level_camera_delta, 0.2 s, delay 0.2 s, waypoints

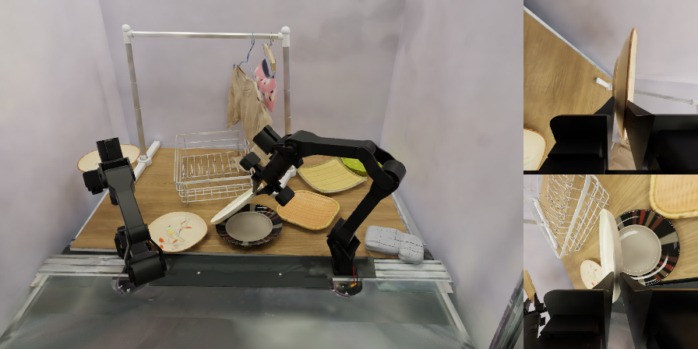R -18 652 970, -47 83 29, 71 56 -44, 6. L -462 601 1009, -40 40 83, -18 -92 36, 6. Camera 822, 0 52 85, 100 0 0

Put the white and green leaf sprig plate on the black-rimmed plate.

R515528491500502500494 L500500500498500500494
